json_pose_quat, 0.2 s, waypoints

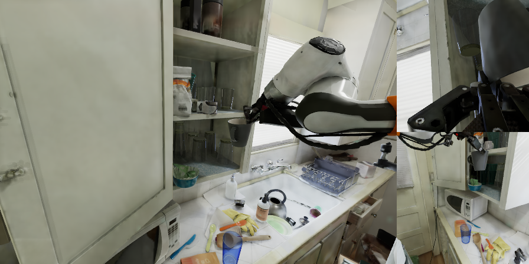R 487 -48 827, 62 -44 -65, 65 75 11, 9. Camera 225 563 943, 64 -72 -26, -74 -67 5
{"arm": {"position": [0.487, -0.048, 0.827], "rotation": [0.407, 0.341, 0.841, -0.097], "gripper": 0.009}}

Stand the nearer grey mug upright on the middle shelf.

{"arm": {"position": [0.473, -0.057, 0.929], "rotation": [0.416, 0.368, 0.826, -0.095], "gripper": 0.000}}
